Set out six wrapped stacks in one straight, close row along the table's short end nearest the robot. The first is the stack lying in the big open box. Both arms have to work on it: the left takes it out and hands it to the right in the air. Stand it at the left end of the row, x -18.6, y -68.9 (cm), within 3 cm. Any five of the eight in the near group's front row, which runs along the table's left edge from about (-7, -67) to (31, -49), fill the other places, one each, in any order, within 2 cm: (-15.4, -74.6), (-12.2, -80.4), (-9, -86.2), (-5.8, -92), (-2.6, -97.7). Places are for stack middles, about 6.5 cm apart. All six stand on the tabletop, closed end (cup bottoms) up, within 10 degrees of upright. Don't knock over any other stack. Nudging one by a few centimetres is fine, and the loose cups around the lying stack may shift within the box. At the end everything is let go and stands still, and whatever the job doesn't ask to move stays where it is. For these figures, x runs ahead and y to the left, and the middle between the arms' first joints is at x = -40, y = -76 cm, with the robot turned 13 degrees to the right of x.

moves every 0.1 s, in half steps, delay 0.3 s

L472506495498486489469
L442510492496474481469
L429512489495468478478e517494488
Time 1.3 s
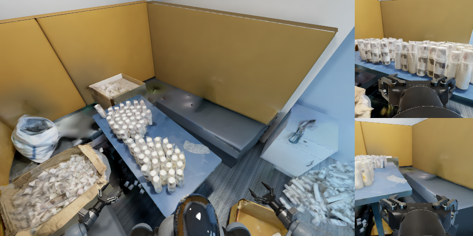C547 R629751336463528588592501539103e599766211 L405751335536527589593499463104e432755198

L428510491495468478494e511486482
L431518487493470478500
L429516487493470476500
L429512489495468476500e504492491
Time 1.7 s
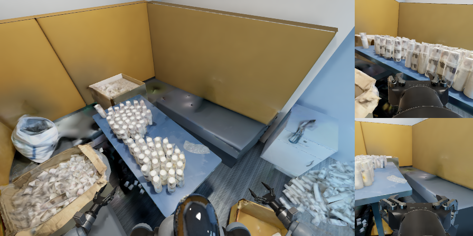C547 R629751336463528588592501539103e599766211 L394753334523525594597486480073e435756197

L429510489495468478500e499484485
L433520486493472478500
L432514490495470478500
L431512489495468476500e479460476
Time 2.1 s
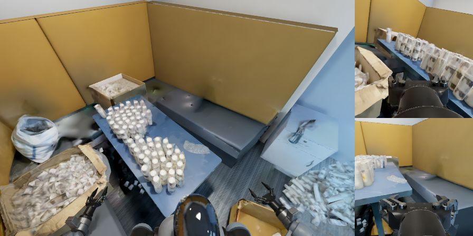C547 R629751336463528588592501539103e599766211 L379755331505527596595468504073e437755196

L435516488493472478500e472450473
L435522488491472479500
L434520490493470478500
L434516492495470476500e475486502
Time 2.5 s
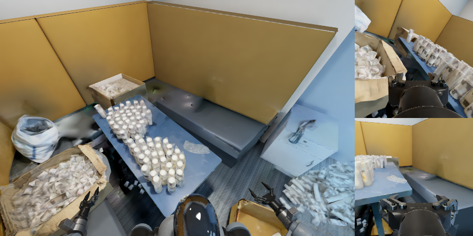C547 R629751336463528588592501539103e599766211 L365758329489531595584453525073e435751193

L434516492495470478500e468480503
L434522490493470478500
L436522493493470478500
L433518494495470478500e453472507
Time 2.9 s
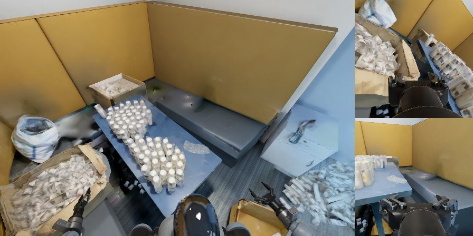C547 R629751336463528588592501539103e599766211 L351762327474538589567441545073e430748193

L433516496497470479500e444452501
L434532490491470477500
L436532491491470477500
L437526495495470478500e448476527
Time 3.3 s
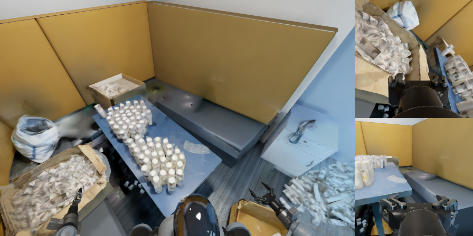C547 R629751336463528588592501539103e599766211 L337765326462547580544433560073e422745196

L437526497495470478500e448474529
L436534493493470478500
L435532495495470476500
L435532495495470476500
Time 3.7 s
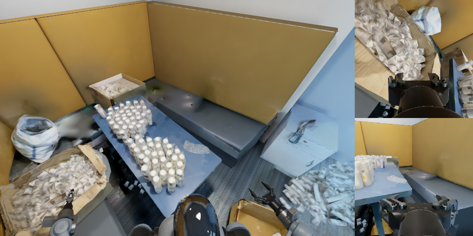C547 R629751336463528588592501539103e599766211 L324771324454557568518431570073e412740201

L435532497493468478500
L441532496495470478500
L451526498496476483500
L458524494495480486500
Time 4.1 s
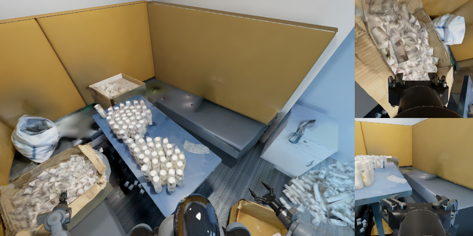C547 R629751336463528588592501539103e599766211 L311778323451568555490433574073e402738210

L478514499498490491500
L482512498499492494500
L480516497498490491500
L481512502498490493500
